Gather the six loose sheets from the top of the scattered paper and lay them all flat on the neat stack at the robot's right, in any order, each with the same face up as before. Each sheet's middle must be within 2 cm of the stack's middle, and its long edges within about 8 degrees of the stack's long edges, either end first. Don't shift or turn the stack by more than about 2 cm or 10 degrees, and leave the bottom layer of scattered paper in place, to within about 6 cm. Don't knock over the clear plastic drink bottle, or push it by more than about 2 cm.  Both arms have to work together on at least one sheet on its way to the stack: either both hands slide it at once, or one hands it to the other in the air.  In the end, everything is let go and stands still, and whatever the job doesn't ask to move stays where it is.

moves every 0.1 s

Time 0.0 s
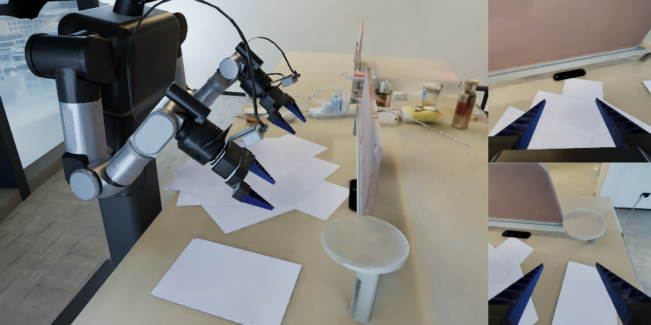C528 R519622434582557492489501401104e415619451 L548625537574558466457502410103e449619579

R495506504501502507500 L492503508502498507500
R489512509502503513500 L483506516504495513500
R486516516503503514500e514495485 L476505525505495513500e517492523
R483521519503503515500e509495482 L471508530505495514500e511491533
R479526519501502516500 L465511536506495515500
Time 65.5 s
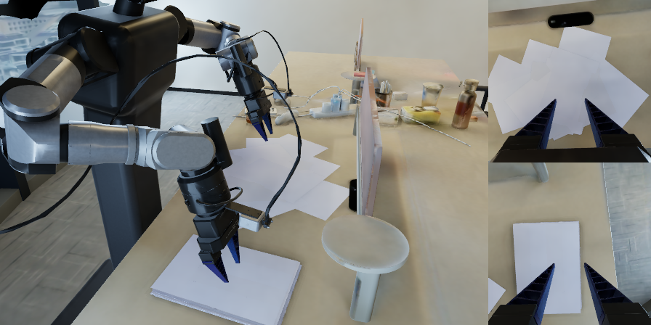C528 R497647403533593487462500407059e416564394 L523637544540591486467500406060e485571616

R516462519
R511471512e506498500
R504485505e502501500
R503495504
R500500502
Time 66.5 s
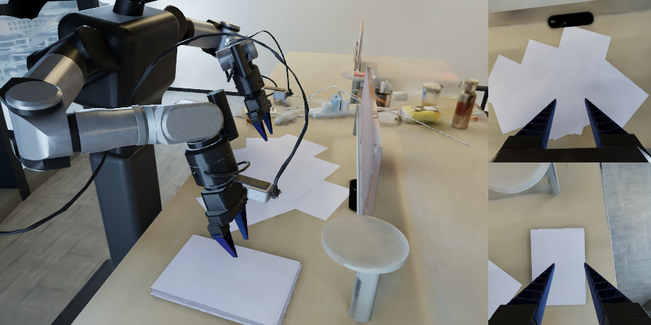C528 R500638407535593486463500407059e419562394 L523637544540591486467500406060e485571616

hold
hold
hold
hold
hold
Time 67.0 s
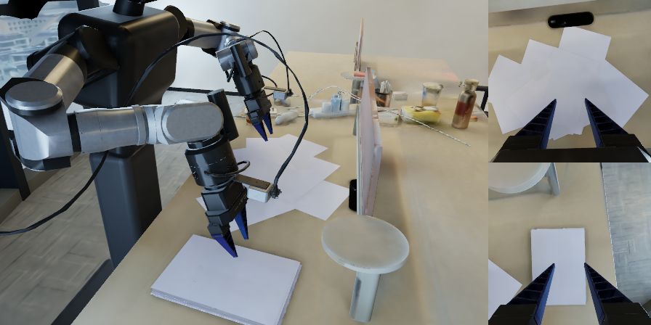C528 R500638407535593486463500407059e419562394 L523637544540591486467500406060e485571616

done
